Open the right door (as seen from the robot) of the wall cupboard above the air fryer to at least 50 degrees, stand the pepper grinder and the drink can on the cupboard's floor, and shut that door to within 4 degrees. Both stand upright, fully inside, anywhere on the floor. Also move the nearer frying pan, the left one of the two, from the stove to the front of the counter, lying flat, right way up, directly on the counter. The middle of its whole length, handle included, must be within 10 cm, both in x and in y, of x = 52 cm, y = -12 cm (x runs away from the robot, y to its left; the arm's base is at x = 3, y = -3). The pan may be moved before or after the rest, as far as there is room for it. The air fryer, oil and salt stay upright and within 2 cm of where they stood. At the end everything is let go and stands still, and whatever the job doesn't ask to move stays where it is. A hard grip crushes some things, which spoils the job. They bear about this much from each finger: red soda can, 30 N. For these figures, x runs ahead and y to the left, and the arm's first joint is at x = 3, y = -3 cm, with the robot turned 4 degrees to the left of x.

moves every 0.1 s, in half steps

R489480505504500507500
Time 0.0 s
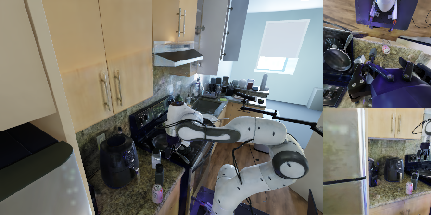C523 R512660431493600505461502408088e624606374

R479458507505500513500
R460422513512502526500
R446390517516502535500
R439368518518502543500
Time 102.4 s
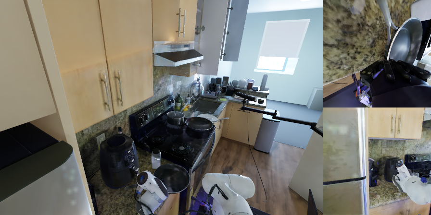C523 R501743441531583545547445569005e554670318

R503498503
R501498504
R501498504
R499498504
R499498504
R499498504
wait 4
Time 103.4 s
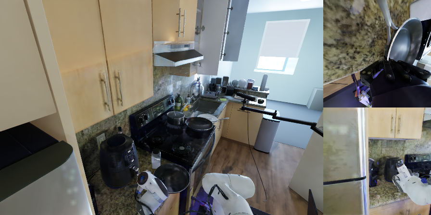C523 R501743441531583546547444569005e554670318

R498500500500502500516
R498500500500502500516
R498500500500502500516
R499508494
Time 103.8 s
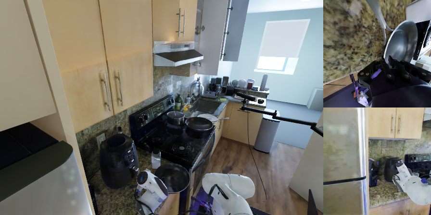C523 R501740442531582548546443568021e554671318

R500518490
R500518490
R500518490
R500518490
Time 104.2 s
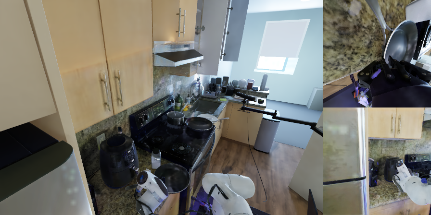C523 R501741442532582548547443567021e554671318

R500518490
R497514488
R498510490
R489488480495500503500
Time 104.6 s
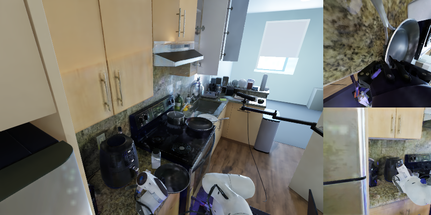C523 R501742442533582547547443567021e554671318

R483468473
R477440464
R476418458
R486388464
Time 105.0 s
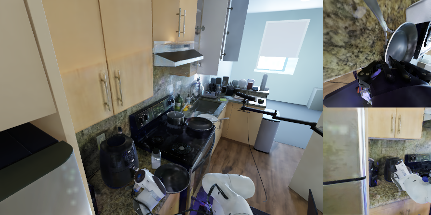C523 R497736438531583546548445568021e555669318

R494368473
R502354481500500498540e519466495
R507348488500500498540e510464500
R509390496500498498540
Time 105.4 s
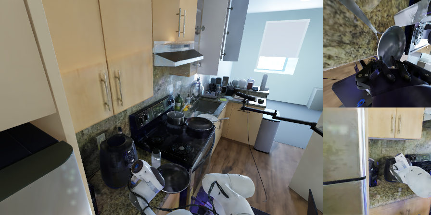C523 R495716435530584545550446568042e557665318

R510434500499496496540
R513472503501496494539
R515488503500496492526
R513490503502496491513
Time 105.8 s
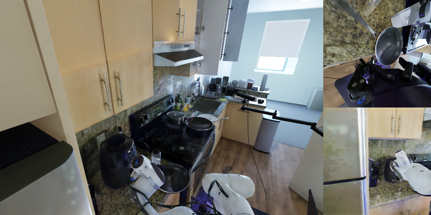C523 R495711435530584545550446568088e557664318

R513490505502496491500
R509492502501496494500
R506494501
R502496500
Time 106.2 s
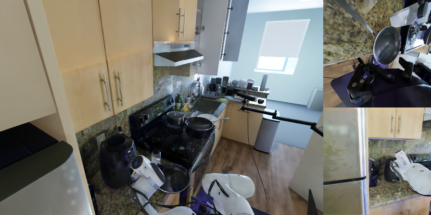C523 R497710436532583546548444568088e557664318

hold
hold
hold
hold
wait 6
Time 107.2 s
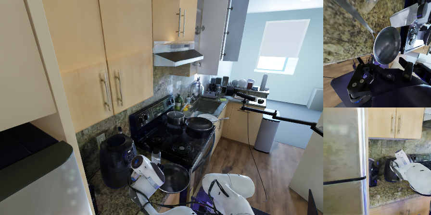C523 R497710436531583546547444568088e557664318

hold
hold
hold
hold
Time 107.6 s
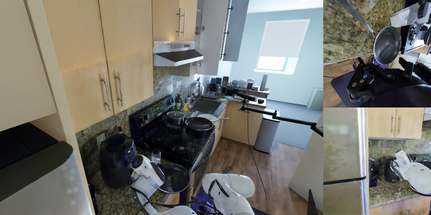C523 R497710435531583546547445569088e557663318

hold
hold
hold
hold
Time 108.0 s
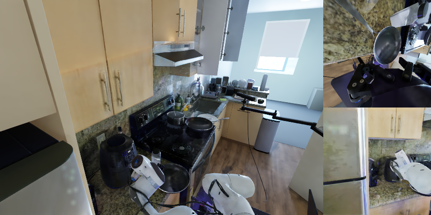C523 R497710435531583546547445569088e557663318

hold
hold
hold
hold
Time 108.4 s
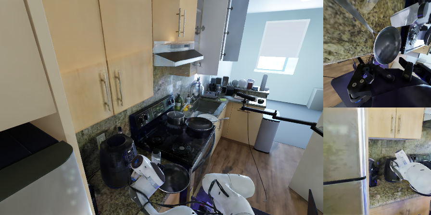C523 R497710435531583546547445569088e557663318

hold
hold
hold
